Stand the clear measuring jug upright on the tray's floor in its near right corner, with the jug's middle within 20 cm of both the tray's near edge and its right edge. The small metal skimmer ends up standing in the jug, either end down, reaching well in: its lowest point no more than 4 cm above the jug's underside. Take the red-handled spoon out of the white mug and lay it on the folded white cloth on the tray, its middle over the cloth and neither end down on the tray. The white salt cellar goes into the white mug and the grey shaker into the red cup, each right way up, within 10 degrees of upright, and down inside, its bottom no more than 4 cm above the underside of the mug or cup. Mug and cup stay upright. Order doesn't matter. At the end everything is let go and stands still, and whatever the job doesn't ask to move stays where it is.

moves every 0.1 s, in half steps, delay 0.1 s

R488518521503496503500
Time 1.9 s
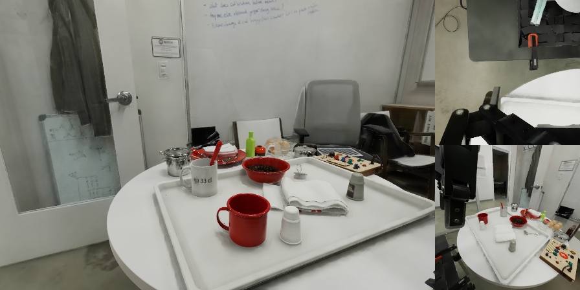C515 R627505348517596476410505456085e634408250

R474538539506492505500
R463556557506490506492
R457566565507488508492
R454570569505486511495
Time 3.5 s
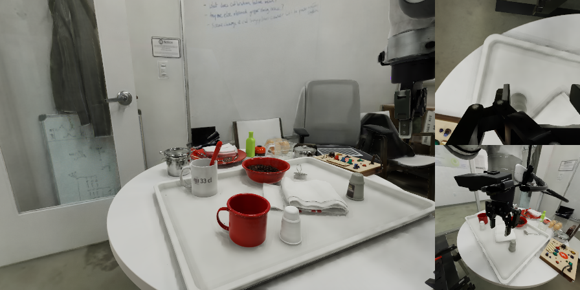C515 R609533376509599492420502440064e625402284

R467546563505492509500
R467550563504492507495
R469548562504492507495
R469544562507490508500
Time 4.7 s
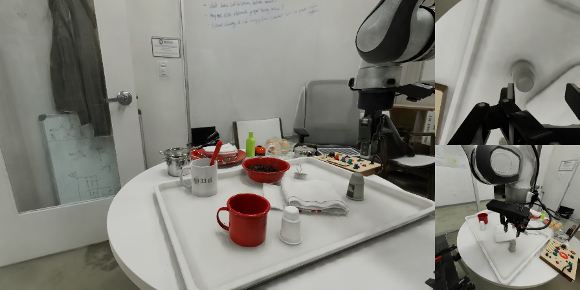C515 R599549393502600498426500432057e614407307

R483512526503496503500
R484510524
R487506519
R488504516
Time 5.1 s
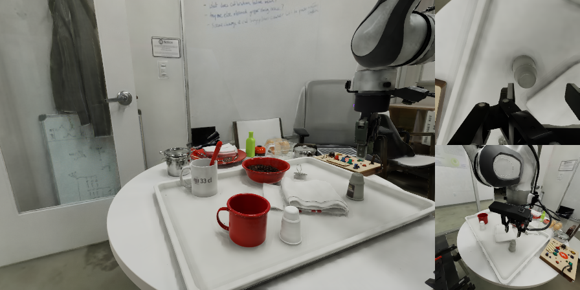C515 R598551394502600499427500431057e613408309

R490500514
R491500511
R491498511
R492500509
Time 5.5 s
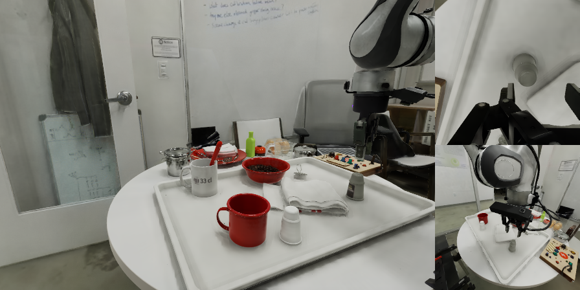C515 R598551395501600499427500431057e613409310

R495500506
R497502503
hold
hold
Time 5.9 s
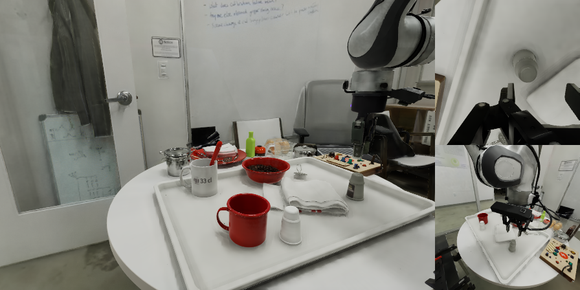C515 R597551396500600500428500431057e613409310

hold
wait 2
R506522505
R509544508
R509542508
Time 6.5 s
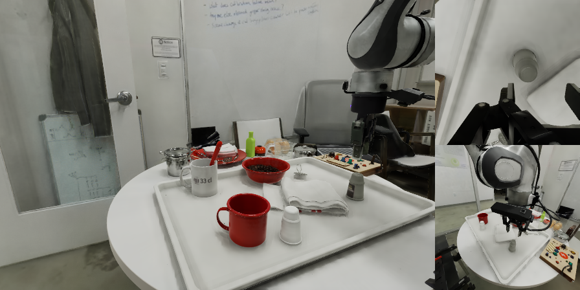C515 R597552397500600500428500431057e612409311

R510552505
R508550506
R506546505
R504538505
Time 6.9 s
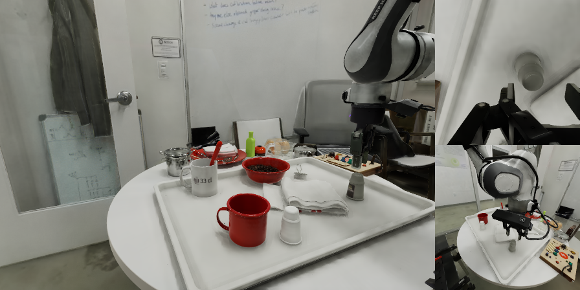C515 R597559397500600500428500431057e610412316

R503532503
R503526503
R503522503
R503520503
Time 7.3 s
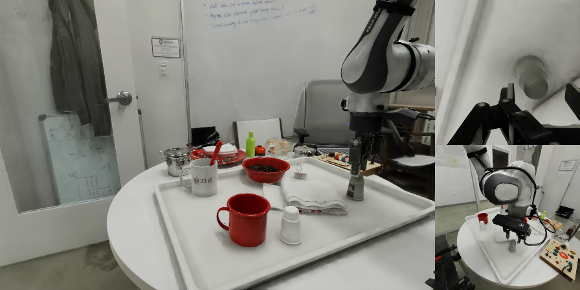C515 R597564397501600500428500431057e608414319

R503520503
R503518503
R503514503501500502495
R503508503501500502495
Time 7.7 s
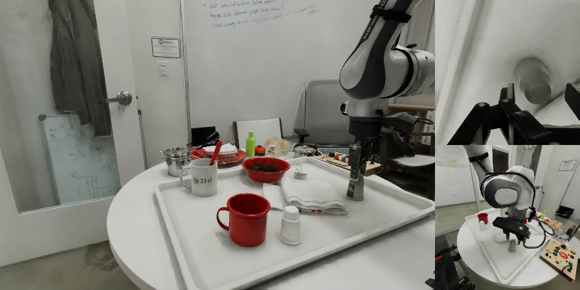C515 R597567397501600500428500431056e608416322

R505504503501500502493
R504500501
R504500501500500500495
hold
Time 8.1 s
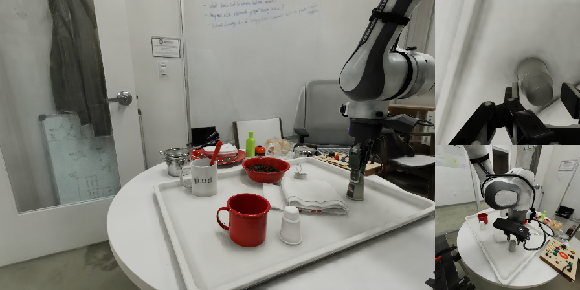C515 R598568397500600500428500431048e608416322

R502500499500500500495
hold
R500500500500500500460
R500500500500500500460
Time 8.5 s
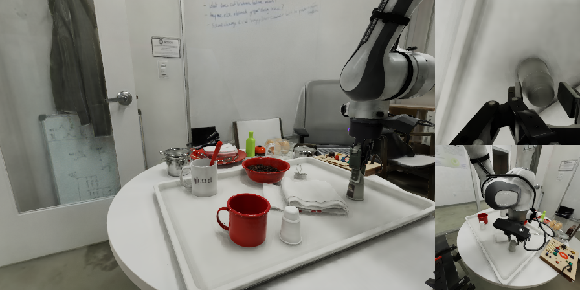C515 R598568397500600500428500431042e608416323

R500502500500500500461
R500502500500500500469
R500502500500500500472
R500502500500500500472
